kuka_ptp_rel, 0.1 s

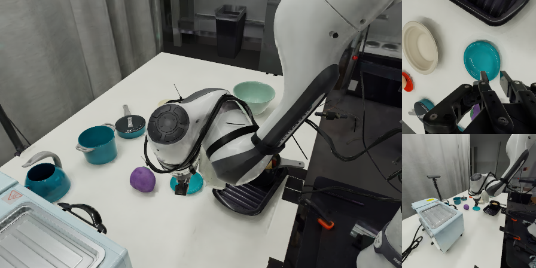R joints -11 10 21 -135 -53 138 33, 519 5 107, 17 -47 -87, -28 82 -50, 24. Camera 257 481 682, 33 -71 -62, -91 -42 0

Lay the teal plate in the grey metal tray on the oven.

PTP_REL {A1 0.02, A2 0.50, A3 -0.19, A4 0.13, A5 -0.54, A6 0.20, A7 0.40}
GRIP(24.1)
